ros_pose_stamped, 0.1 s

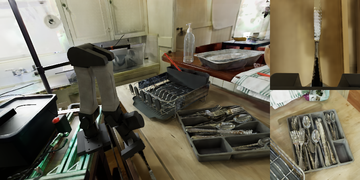R 192 -94 -100, 31 -29 -91, -94 6 -34, 21. Camera 51 -532 444, 30 85 -43, 92 -38 -11
pose: {position: {x: 0.1920, y: -0.0941, z: -0.1004}, orientation: {x: -0.649, y: 0.729, z: -0.215, w: 0.022}}
gripper: {position: 0.0208}

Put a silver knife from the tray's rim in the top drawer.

pose: {position: {x: 0.2060, y: -0.1029, z: -0.1095}, orientation: {x: -0.641, y: 0.731, z: -0.234, w: 0.010}}
gripper: {position: 0.0000}
